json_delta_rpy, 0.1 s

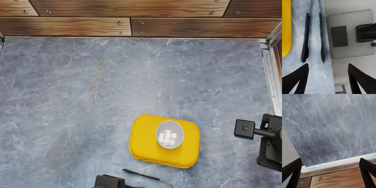R 328 -339 171, 0 0 -100, 96 -27 0, 87. L 177 54 121, -2 -35 -94, -99 13 -3, 59. Camera 254 -24 777, 33 4 -94, 4 -100 -3

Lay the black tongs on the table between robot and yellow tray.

{"left": {"position": {"x": -0.8, "y": 4.0, "z": 1.0}, "rotation": {"roll": 0.3, "pitch": 0.0, "yaw": 0.3}, "grip": 0.68}}
